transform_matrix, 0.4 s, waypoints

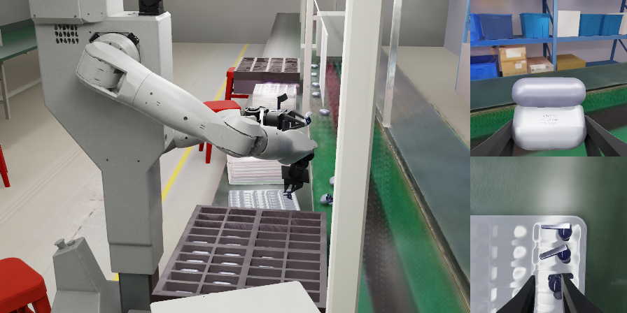R 538 200 37, -25 37 -89, 96 17 -20, 23. L 586 310 268, 96 -29 1, -29 -96 0, 58. Camera 547 -1749 877, -10 93 -34, 99 11 0
right matrix: -0.074 0.964 -0.254 0.538 0.913 0.168 0.373 0.200 0.402 -0.204 -0.893 0.037; gripper: 0.023
left matrix: -0.006 -0.294 0.956 0.586 0.001 -0.956 -0.294 0.310 1.000 -0.001 0.006 0.268; gripper: 0.058

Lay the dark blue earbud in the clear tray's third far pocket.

right matrix: -0.063 0.967 -0.247 0.542 0.917 0.154 0.369 0.196 0.395 -0.203 -0.896 0.026; gripper: 0.024
left gripper: 0.047
